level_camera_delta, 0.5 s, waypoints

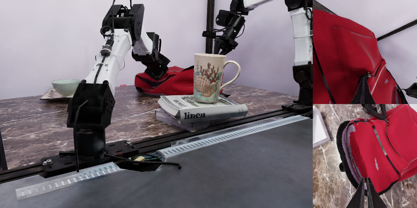R 261 108 1223, -51 85 -15, -29 -1 96, 8. L 31 171 1226, 33 40 86, 61 -78 13, 0. Camera 269, 0 25 97, 100 1 0

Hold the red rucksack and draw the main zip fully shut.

R508495497498502506492 L502513496495501501500
